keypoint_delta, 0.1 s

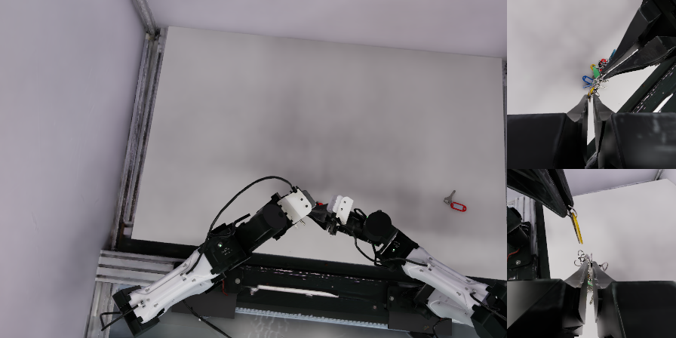R 138 1165 171, -91 14 38, 39 0 92, 1. L 80 1103 164, 62 59 51, 59 7 -80, 3. Camera 1369, 0 97 23, 100 0 0

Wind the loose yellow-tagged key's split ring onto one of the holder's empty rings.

R501501488509501523508501513 L498515505502488513508485507
